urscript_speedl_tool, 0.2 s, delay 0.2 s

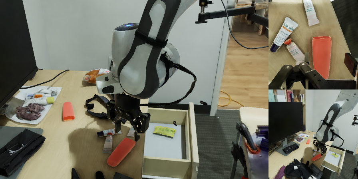R -21 570 684, -1 100 1, 84 1 -54, 66. Camera 631, 0 51 86, 100 0 0

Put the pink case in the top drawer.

speedl(in_tool([0.001, -0.002, 0.000, 0.00, 0.02, -0.03]), a=5)
rq_move(62)
